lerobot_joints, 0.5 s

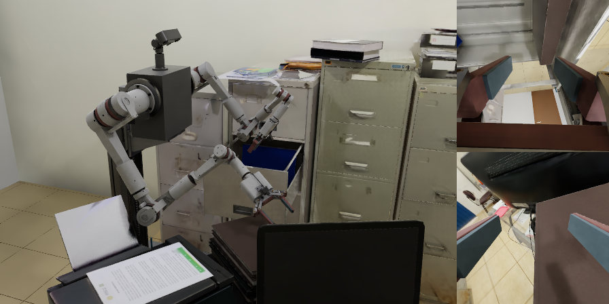R joints 123 -86 -105 -100 -29 82 59, 645 -374 311, 77 -45 -45, -61 -71 -35, 78. L joints -122 -74 120 -111 -80 140 -71, 326 308 290, -55 -10 -83, -2 -99 14, 55. Camera 902 -1615 1007, -32 88 -34, 94 34 0
{"right_j1.pos": 123.0, "right_j2.pos": -85.8, "right_j3.pos": -104.9, "right_j4.pos": -99.7, "right_j5.pos": -29.1, "right_j6.pos": 81.8, "right_j7.pos": 59.3, "right_grip.pos": 100, "left_j1.pos": -121.8, "left_j2.pos": -74.1, "left_j3.pos": 119.7, "left_j4.pos": -110.7, "left_j5.pos": -80.0, "left_j6.pos": 139.9, "left_j7.pos": -71.2, "left_grip.pos": 71}

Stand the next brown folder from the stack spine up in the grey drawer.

{"right_j1.pos": 140.7, "right_j2.pos": -85.7, "right_j3.pos": -86.1, "right_j4.pos": -76.9, "right_j5.pos": -25.2, "right_j6.pos": 92.6, "right_j7.pos": 33.6, "right_grip.pos": 99, "left_j1.pos": -121.8, "left_j2.pos": -74.1, "left_j3.pos": 119.7, "left_j4.pos": -110.7, "left_j5.pos": -80.0, "left_j6.pos": 139.9, "left_j7.pos": -71.2, "left_grip.pos": 72}
